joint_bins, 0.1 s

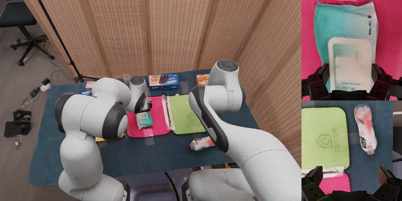R joints 1 -41 1 -153 0 111 46, 326 -244 302, -1 -1 -100, -100 -1 1, 85. L joints -20 16 1 -138 -1 155 106, 472 82 49, 1 -1 -100, -18 98 -1, 64. Camera -92 11 1101, 52 1 -85, -1 -100 -2

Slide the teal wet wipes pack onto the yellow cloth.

128 129 132 124 125 131 128 255 129 126 128 127 128 128 130 71
